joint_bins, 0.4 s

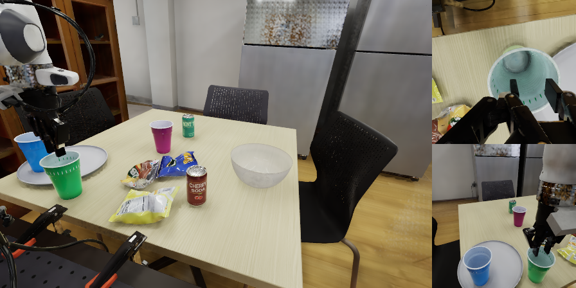R joints 24 6 8 -155 -4 160 42, 342 223 144, -1 -1 -100, 14 99 -1, 36. Camera -8 -325 420, 86 26 -43, 31 -95 4

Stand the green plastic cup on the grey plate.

128 129 128 128 127 129 128 106
